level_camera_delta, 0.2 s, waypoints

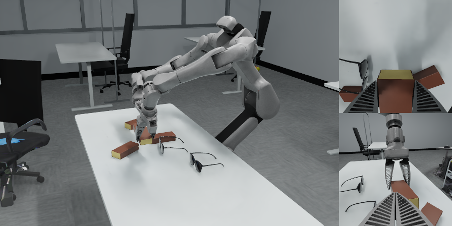R -148 654 1791, 19 34 -92, -98 0 -20, 0. L -131 738 1633, -14 89 44, -94 2 -35, 74. Camera 861, 0 34 94, 100 0 0

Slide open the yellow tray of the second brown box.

R507525463499500500500 L520494453505513504481
